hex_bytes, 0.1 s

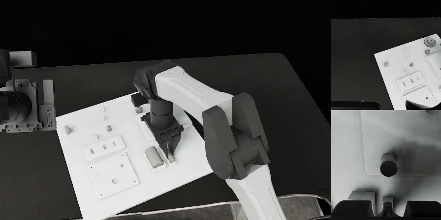R 9 682 493, 0 100 1, 89 0 45, 12. L -283 498 438, -5 68 73, 100 0 6, 74. Camera 711, 0 72 70, 100 0 0

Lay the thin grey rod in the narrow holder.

80180380780581C803FFF800800800800800800000
